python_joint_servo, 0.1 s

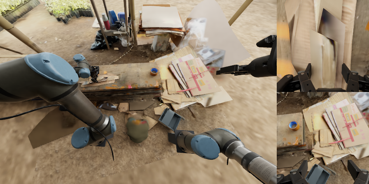R joints -73 -53 -112 -79 84 15, 365 -432 428, 47 0 -88, 0 -100 -1, 88. L joints -61 -114 -110 -44 91 104, 553 526 30, 0 1 -100, -97 -25 0, 68. Camera 76 5 770, 42 5 -91, 6 -100 -2
right.servo_j([-1.282, -0.928, -1.950, -1.379, 1.461, 0.265])
right.gripper.move(0.088)
left.servo_j([-1.065, -1.991, -1.919, -0.777, 1.593, 1.818])
left.gripper.move(0.068)

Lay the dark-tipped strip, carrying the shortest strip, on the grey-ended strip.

left.servo_j([-1.065, -2.001, -1.922, -0.768, 1.593, 1.818])
left.gripper.move(0.028)
